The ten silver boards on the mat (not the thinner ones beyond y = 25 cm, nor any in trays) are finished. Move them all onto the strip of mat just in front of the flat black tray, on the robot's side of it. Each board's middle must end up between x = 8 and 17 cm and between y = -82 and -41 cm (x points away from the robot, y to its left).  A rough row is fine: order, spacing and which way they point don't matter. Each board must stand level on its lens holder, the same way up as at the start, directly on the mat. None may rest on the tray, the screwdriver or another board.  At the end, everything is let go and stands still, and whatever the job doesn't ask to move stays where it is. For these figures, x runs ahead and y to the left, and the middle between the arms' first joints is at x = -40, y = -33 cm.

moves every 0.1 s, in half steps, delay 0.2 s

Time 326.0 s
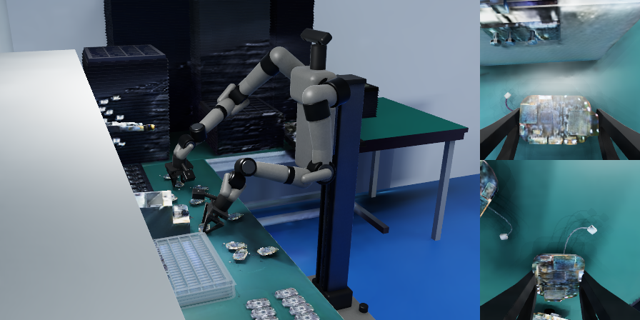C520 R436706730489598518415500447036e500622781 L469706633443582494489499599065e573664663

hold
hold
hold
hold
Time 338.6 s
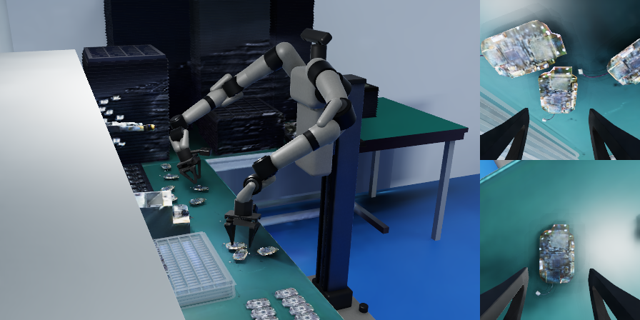C520 R458698720541591491481499402054e494611772 L502699590494598480596500472053e577600619

R508518501 L498516499
R506518500 L499516502
R508518501 L500514500
R508518501 L498512499
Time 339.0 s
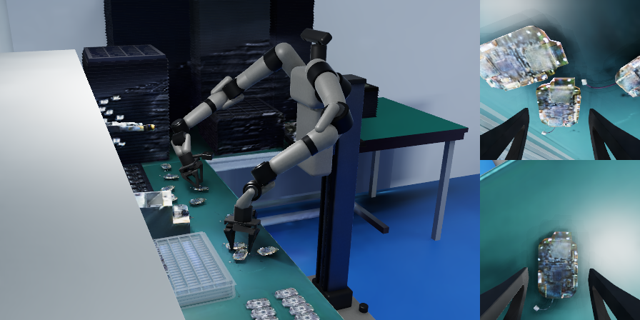C520 R460701720541591491481499402054e495613772 L501703589494598480596500471053e575604620

R506516502 L498510499
R506516500 L498510499
R506516500 L500512500
R504512501 L502510501
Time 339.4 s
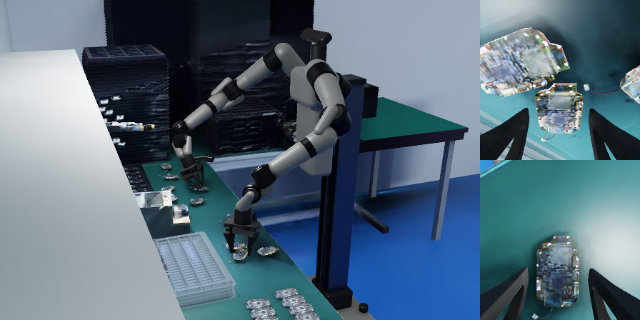C520 R461704719541591491481499402054e495614771 L501705589494598480596500471053e574605620

R503510503503502499469 L499506502500500500470
R501506503502502501469 L500502500500500500470
R501506503502500501481 L500500500500500500482
R501506503502500501488 L500500500500500500488
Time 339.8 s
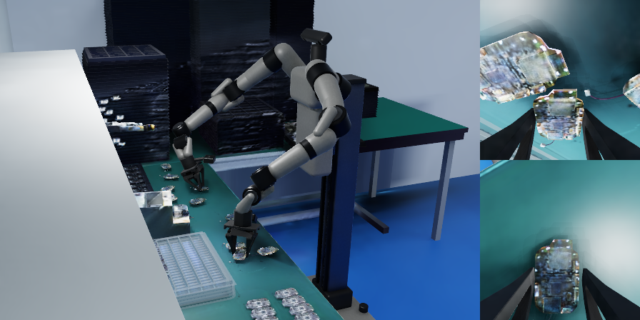C520 R462705719541591491481499402039e495614771 L501706589494598480596500471038e574606620

R502506505503500499488 L500500500500500500488
R502506505503500499488 L500500500500500500488
R502506505
R502506505
R502504505
R502504505
R503504503
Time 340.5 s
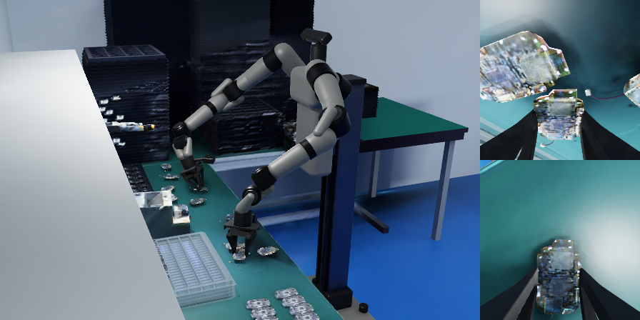C520 R461705719541591491481499402036e495615771 L501706589494598480596500471036e574606620

R502504505
R503504503
R502504505
R502504505
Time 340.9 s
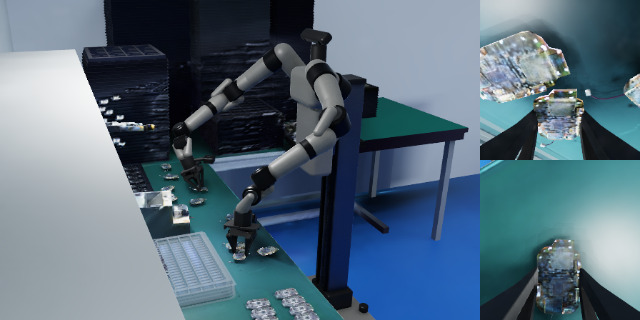C520 R461705719541591491481499402036e495615771 L501706589494598480596500471036e574606620

R502504505
R502504505
R502504505
R503504503
R503492503 L500480500
R503482503 L500462500
R499464504 L493446514
R487448500499502502490 L486442527
R468446499496514505490 L478462549500502500490
R457456501496522505490 L472480560500504500490
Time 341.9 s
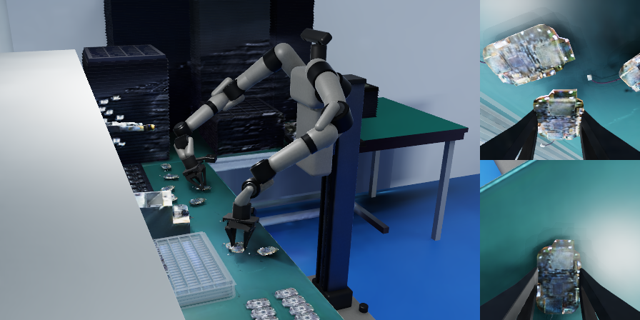C520 R464703720543590493481501402036e495613773 L500699591493598480595501470036e575602620

R459468508499524502490 L472490564501504498490
R463474501497528501490 L471496568501506498490
R462476499497530503490 L466496571502508501490
R461478501496528505490 L466496569502510501490
